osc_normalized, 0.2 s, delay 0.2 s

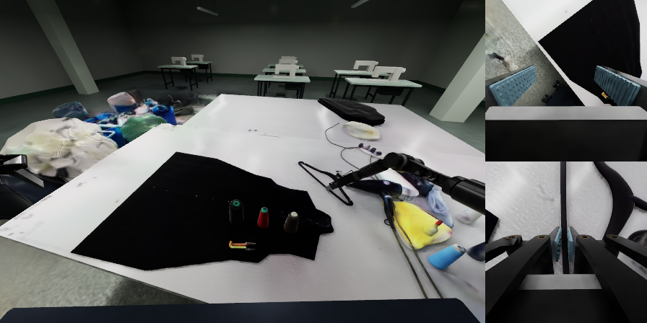R 736 -489 20, 47 19 -87, 36 -93 0, 9. L 354 491 392, 29 -2 -96, 61 -77 20, 84. Base. Camera 104 -3 667, 81 -1 -59, -2 -100 0

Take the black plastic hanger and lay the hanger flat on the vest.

[-0.003, 0.039, 0.022, 0.002, 0.005, -0.005, 1.00, 0.000, 0.000, 0.000, 0.000, 0.000, 0.000, -1.00, 0.000, 0.000, 0.000]
